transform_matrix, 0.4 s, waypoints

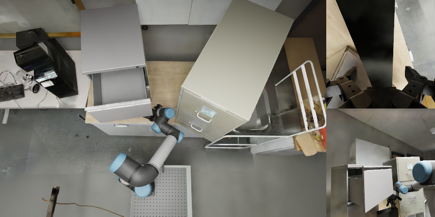R 572 -54 185, 25 47 -84, -90 44 -2, 85. Camera 120 -141 1720, 30 0 -95, 0 -100 0
matrix: -0.360 -0.898 0.254 0.572 -0.765 0.440 0.471 -0.054 -0.535 -0.025 -0.845 0.185; gripper: 0.085

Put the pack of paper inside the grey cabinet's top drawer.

matrix: -0.325 -0.928 0.183 0.586 -0.800 0.373 0.470 -0.048 -0.504 0.006 -0.864 0.140
